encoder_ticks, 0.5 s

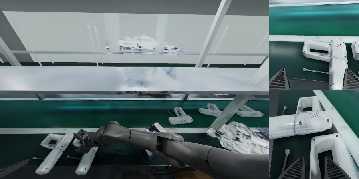R joints -16 7 -78 -85 39 -52 -9, 313 413 33, 18 70 -69, 97 -25 0, 39. L joints 124 9 -74 -133 -40 37 -37, 178 619 170, 69 15 -70, 12 -99 -10, 118. Base. Camera 44 25 665, 86 -1 -51, -1 -100 1
1868,2131,1161,1077,2488,1454,1945,39,3463,2154,1204,537,1597,2466,1626,118,0,0,2048

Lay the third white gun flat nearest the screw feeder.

1834,2025,1237,843,2549,1329,1864,40,3463,2154,1204,537,1597,2466,1626,120,0,0,2048
